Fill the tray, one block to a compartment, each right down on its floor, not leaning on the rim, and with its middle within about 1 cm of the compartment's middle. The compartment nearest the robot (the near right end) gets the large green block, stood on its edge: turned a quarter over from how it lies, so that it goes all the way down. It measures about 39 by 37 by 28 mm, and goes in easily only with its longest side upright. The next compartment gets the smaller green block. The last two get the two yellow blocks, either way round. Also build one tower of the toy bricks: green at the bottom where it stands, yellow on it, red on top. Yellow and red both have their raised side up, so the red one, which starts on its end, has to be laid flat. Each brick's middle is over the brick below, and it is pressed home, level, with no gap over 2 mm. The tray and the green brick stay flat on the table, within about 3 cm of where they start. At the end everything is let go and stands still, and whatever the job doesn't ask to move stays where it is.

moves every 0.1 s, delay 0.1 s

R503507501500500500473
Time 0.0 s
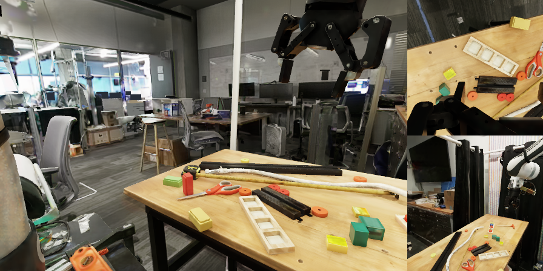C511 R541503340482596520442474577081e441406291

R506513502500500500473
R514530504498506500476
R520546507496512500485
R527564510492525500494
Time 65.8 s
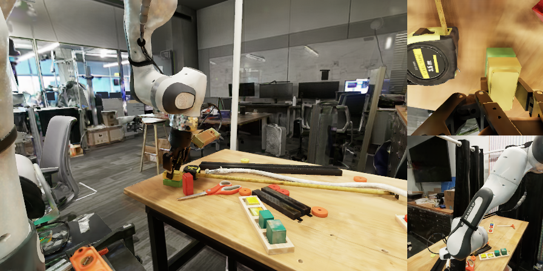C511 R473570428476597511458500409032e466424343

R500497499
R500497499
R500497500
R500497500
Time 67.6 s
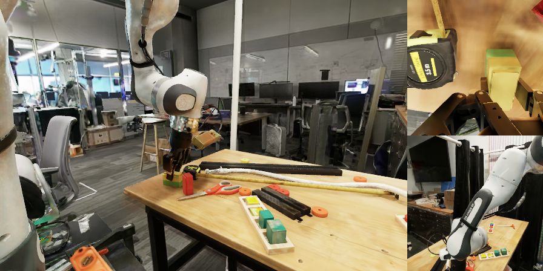C511 R473571428476596510458499409032e467425344

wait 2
R500500500500500500518
R500500500500500500518
R500500500500500500518
R501498501500500500512
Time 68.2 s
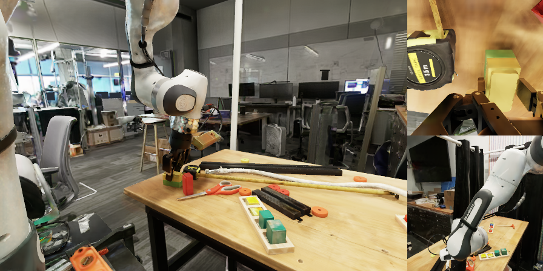C511 R473572427475596510458498409042e467425344

R502488503
R503478503
R504466499504493491500
R504456494506486483500
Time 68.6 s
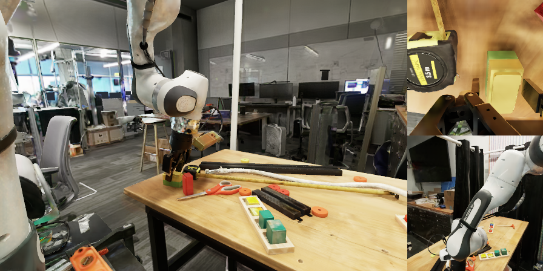C511 R473572428476596510458499409050e467425344

R503453487506479473507
R501453479506475467507
R498460474505477468506
R496466472504480471500
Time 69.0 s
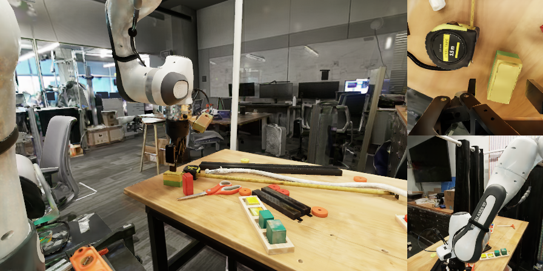C511 R477563428497599513482513402057e459419339

R498474472503483475500
R500479474502486478500
R500482476502487479500
R499484477501488480500
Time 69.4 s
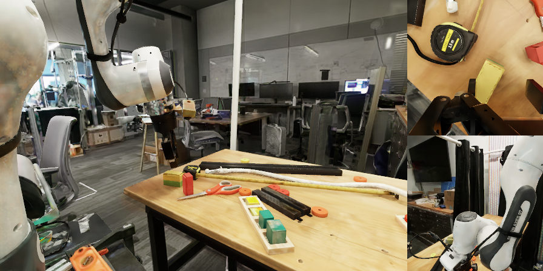C511 R477557422521596517508515401057e451414333

R498486477501487479500
R499487475500487478500
R503488468498486474500
R505489463497485471500
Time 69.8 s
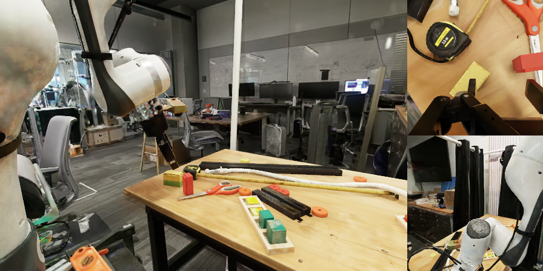C511 R478557417538590520529510405057e448413331

R508495466499490478500
R510502471501496487500
R512504482503500494500
R514505491503502496500
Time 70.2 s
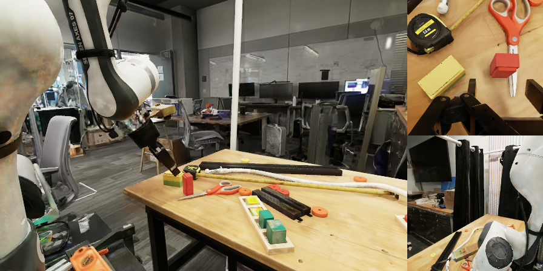C511 R479559408552583523542499409057e446412330

R510502497503503497500
R505500500503503498500
R504497502503503498500
R504495503503503498500
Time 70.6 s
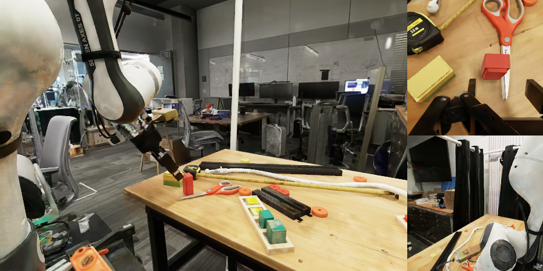C511 R481561405553582522542498409057e447412331

R504495503504502498500
R503495503503502498500
R503495502503502499500
R502496502
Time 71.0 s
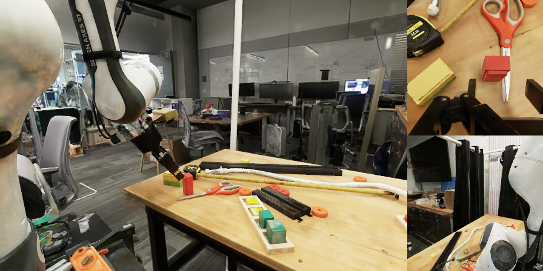C511 R482561406554581523541499409057e447412331

R501497501
R500497500
R499498500
R499498499
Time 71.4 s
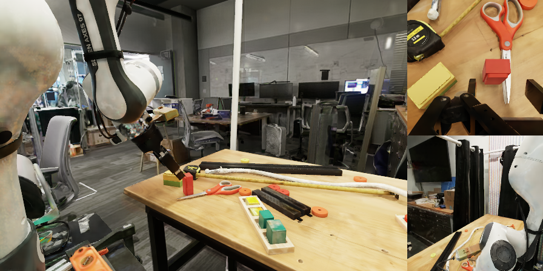C511 R482561406554581524540500408057e447412331

R499498499
R500498499
R500498499
hold
R500499498
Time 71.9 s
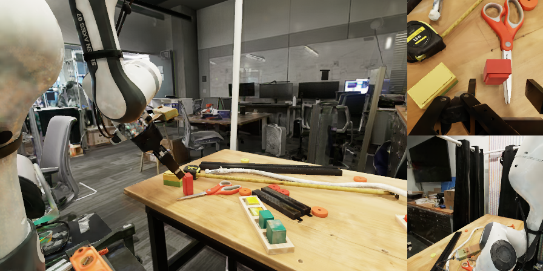C511 R482560407554581524540500408057e447412330

R499500498
R499500497
R499501497
R500500498
hold
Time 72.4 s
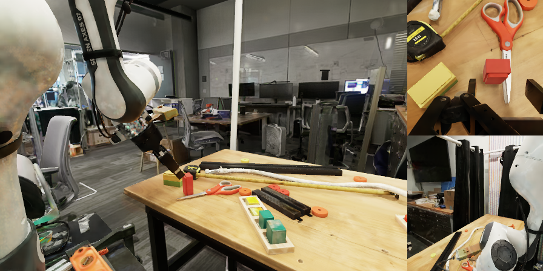C511 R482560406554581524540500408057e447412330

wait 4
R503507501
R507514503
R511524505
R515535507
R515538510
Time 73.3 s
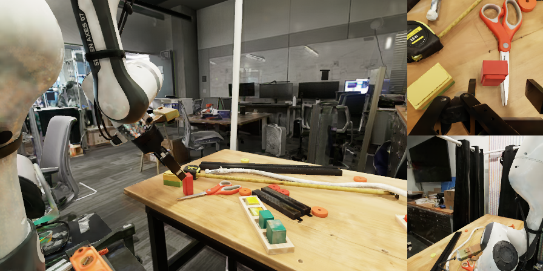C511 R484561405555580524541500409057e447413332

R514539512
R509531512500502502492
R504523510500502502492
R501516509500501503488
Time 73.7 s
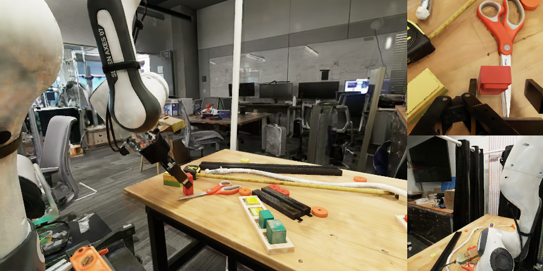C511 R488568406556579523540499408052e448417339

R499511508501501503494
R498510507501501503489
R498510506501501503493
R498510504500500503460
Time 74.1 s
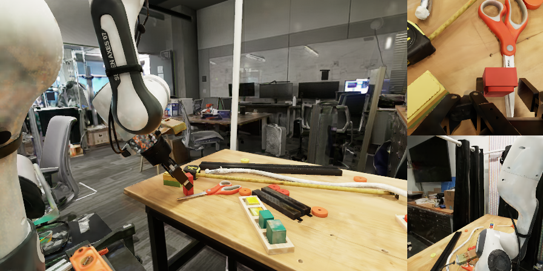C511 R488570407556579523540499408039e449418341

R499508503500500502463
R499505502500500501466
R499505500500500501468
R498505499500500501468
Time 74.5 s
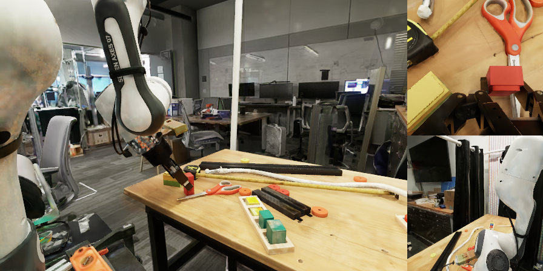C511 R488571409555580524540500408032e449419342

R498505499499500501468
R498498499
R498491499
R497483499498502506490
R497475498496504512490
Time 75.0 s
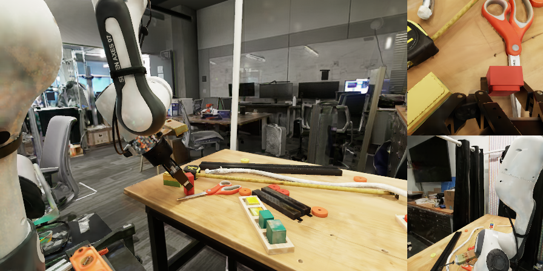C511 R488571409554580524539501408032e450418342

R498471498495505516490
R500468498496505517490
R500470495496505517490
R497475491496504517490
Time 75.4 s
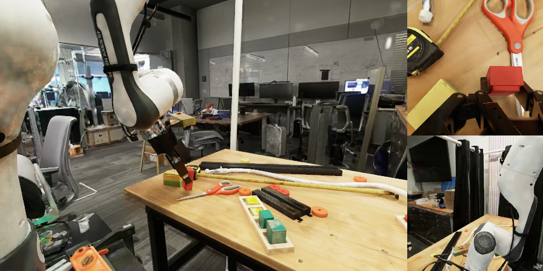C511 R488566411542589517532503405032e452417338

R494478490496504516490
R492480489496503516490
R491480490496504517490
R491480489496504517490
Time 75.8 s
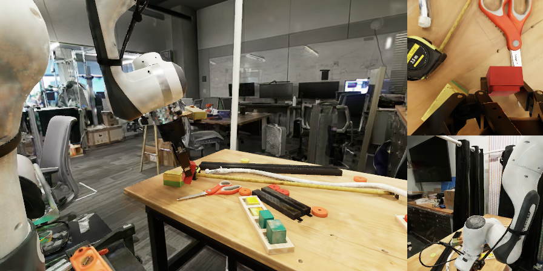C511 R488562412527596512523505403032e453414333

R491479489495505519490
R491478490495506521490
R489475496495509528490
R486472501495511533490
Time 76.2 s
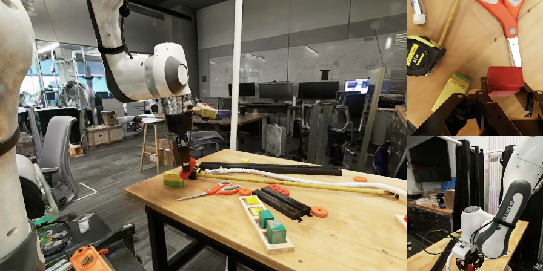C511 R487558411508599507512506401032e454413330

R482472510497514540490
R478473518499516544490
R474481527503518547490
R472489534506519548490
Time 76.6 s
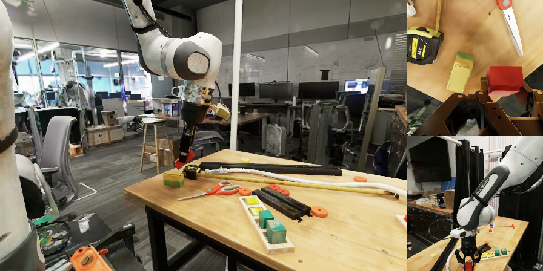C511 R484550413472596505490503401032e458414329

R469501539510520549490
R468508543513520548490
R473522538512514537490
R478532532510508525490
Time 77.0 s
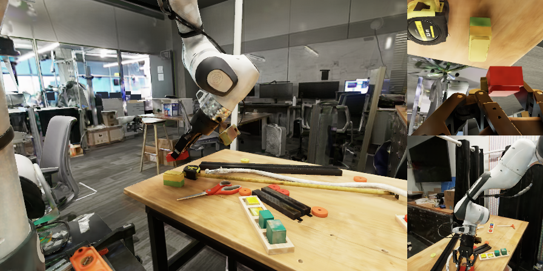C511 R477551422436574522465498406032e470421335

R483528523508502514490
R485519518507499508490
R489505514507498505490
R492494511507499503490
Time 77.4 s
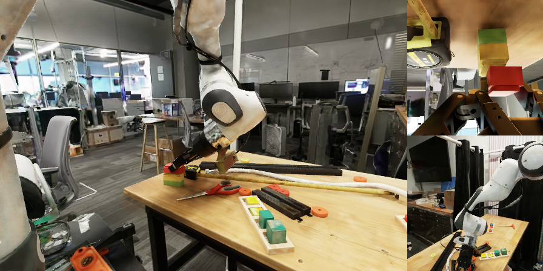C511 R474563426427563528460495408032e480431342

R494490508506499502490
R493490506506499502490
R492490505506498502490
R492490505506498502490
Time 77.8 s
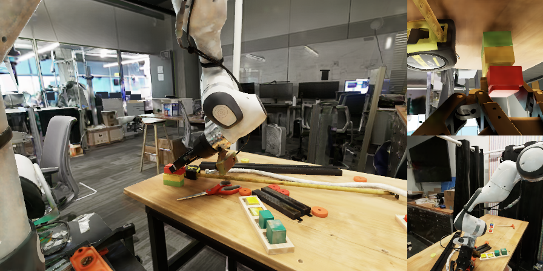C511 R474563427427562529460496408032e481432343

R493491503504498502490
R495493501503499501490
R497495500
R498496499
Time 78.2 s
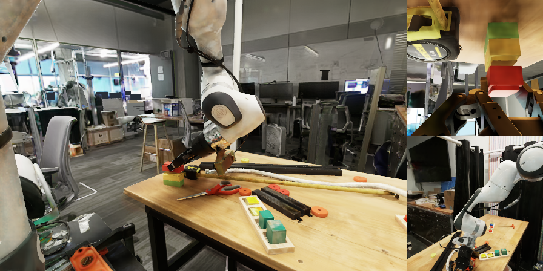C511 R473562429426560531461499408032e481432343

R498497498
R499497497
R499498497
R499499497
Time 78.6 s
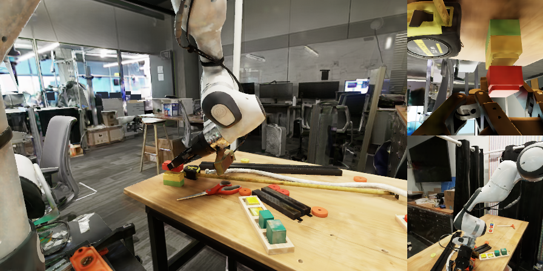C511 R473561429426559531461500408032e481432342

R499500497
R499500497
R499501498
hold
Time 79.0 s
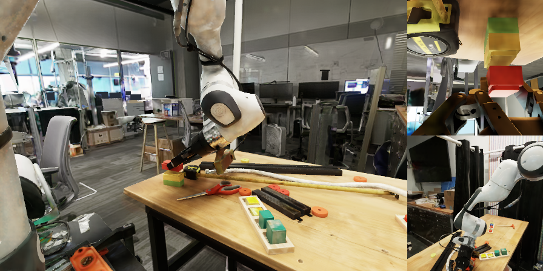C511 R472561429426559531461500408032e481432342

hold
hold
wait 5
R502505501499501498490
R502508502498501496490
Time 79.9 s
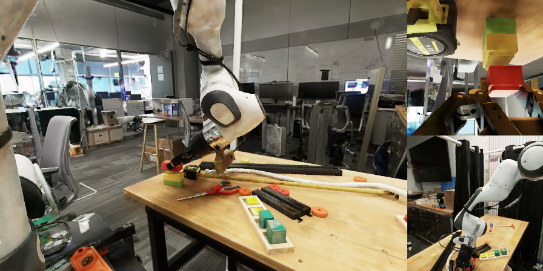C511 R472561428426559531461500408032e481431342

R502511501498501496490
R500512501498501497490
R500509500
R500507500
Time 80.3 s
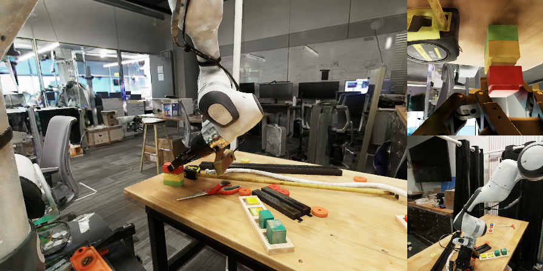C511 R473563428428562531461501408032e480432343

R501505501
R501505501
R500504501
R500504501
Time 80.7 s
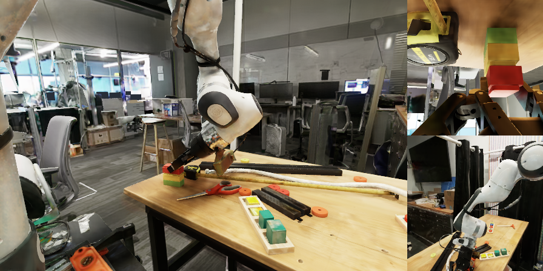C511 R473564428429563531460500408032e480432343

R499503501
R500503501
R500503501
R500503501
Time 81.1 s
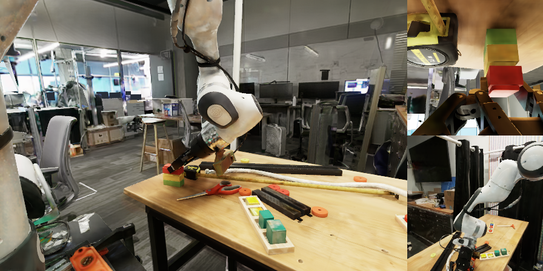C511 R473564428429563531460500408032e480432343

R500503501
R500503501
R500503501
R500503501
R500503501
R500503501
R500500502
R500498502
R500498502
R500498501
R501497501
R501497501
R501497501
R501497501
R501497501
R501498501
R501498500
R501498500
R500498500
R500498500
R500498499
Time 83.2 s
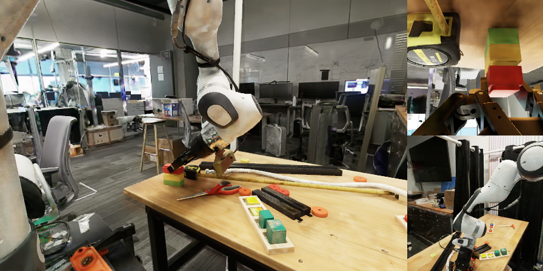C511 R473564429429563531460500408032e480432343

R500498499
R500498499
R500500498
R500501498
R500503498
R500505498
R500507498
R500510499
R500512499
R500514499
R500514499
R500514499
R500514498
R500514499
R500514498
R500514499
R500514498
R500514498
R500514499
R500514498
R500514498
R500514498
R500514498
R500508498
R500503498
R500501498
R500498497
R500498497
R500498497
R500498497
R500498497
R500498497
R500498497
R500498497
R499498497
R499498498
R498498498
R498498498
R498498498
R499498499
hold
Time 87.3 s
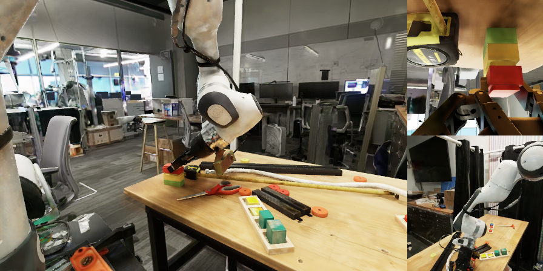C511 R473564428429563531460500408032e480432343

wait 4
R500501501
R501501502
R501502502
R501503502
R501505502
R501506502
R501509502
R501511502
R501513502
R502515502
